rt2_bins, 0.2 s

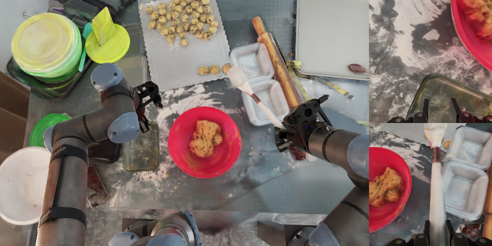R 353 -151 241, 41 29 -86, 58 -82 0, 22. L 396 273 114, -12 -11 -99, -85 -50 17, 30. Camera 145 55 1013, 28 9 -96, 3 -100 -8

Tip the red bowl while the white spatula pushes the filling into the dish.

0 128 128 128 128 128 128 255 121 116 131 124 131 168 169
